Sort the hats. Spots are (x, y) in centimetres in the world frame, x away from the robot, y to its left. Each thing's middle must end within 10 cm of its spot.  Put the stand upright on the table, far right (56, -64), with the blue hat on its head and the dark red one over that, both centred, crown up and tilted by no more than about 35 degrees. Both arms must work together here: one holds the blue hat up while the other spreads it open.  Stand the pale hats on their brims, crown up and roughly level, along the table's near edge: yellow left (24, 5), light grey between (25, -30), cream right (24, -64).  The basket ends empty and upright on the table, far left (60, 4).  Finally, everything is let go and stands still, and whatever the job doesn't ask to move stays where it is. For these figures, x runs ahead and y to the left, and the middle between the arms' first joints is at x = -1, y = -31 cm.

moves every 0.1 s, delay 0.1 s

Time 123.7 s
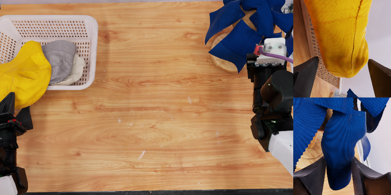C574 R584658331524518595590459486042 L402678300476521595495402521085

R500504502 L499497500
R499505502 L498498499
R500505502 L498498499
R500505502 L498498499
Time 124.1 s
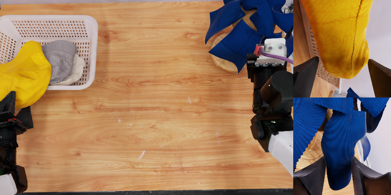C574 R584658331524518596590459485042 L402678301477521595495402520085

R500505501 L498498499
R499503501 L498498499
L499498500
hold
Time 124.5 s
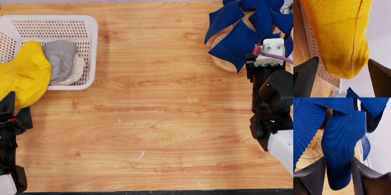C574 R584659331524519595590459486042 L401678301477521595495402521085

hold
hold
hold
hold
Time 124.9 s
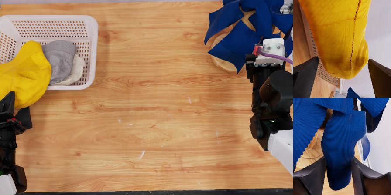C574 R584659331524519595590459486042 L401678301477521595496402520085

hold
hold
R501499500500500500521 L500500500501500500460
R501499500500500500521 L500500500501500500460
R500500500500500500521 L500500500500500500460
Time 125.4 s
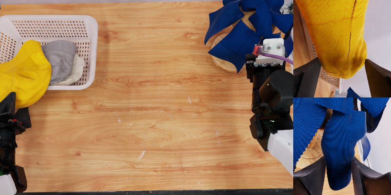C574 R584659331524519595590459486051 L401677301477519595497402519062

L501504499499500499460
L501505499498500499460
L501505499498500499460
L501505499498500499460
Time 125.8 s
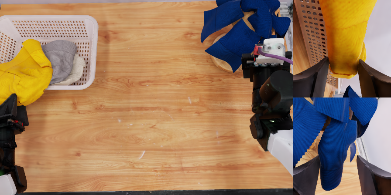C574 R584659332524518596590459486062 L401677301476518595497402518049

L501505499
L501505499
R497500488 L501505499
R494498477 L501505499
R489493460499499500500 L501493499
R483486448500497499500 L501481499
R478479450501489496500 L503464500499501499490
